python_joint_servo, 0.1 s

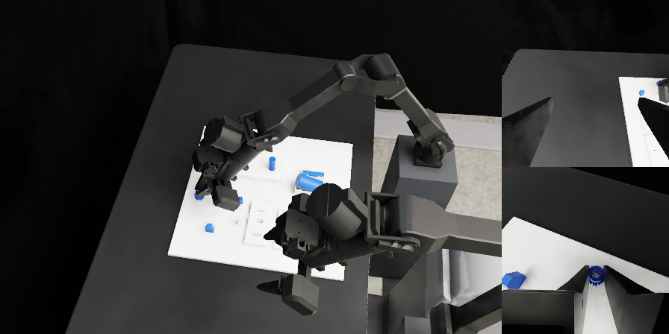R joints 21 128 91 -12 0 1, 535 -43 42, 62 23 -75, 35 -94 0, 12. L joints 0 69 74 -44 1 -1, 352 249 284, 78 -1 -63, 0 -100 2, 86. Camera 321 694 1096, 8 -61 -79, -99 -13 0
right.servo_j([0.371, 2.226, 1.596, -0.215, 0.006, 0.011])
right.gripper.move(0.012)
left.servo_j([0.008, 1.204, 1.293, -0.765, 0.017, -0.014])
left.gripper.move(0.086)

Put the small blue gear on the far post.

right.servo_j([0.370, 2.232, 1.584, -0.195, 0.003, 0.009])
right.gripper.move(0.006)
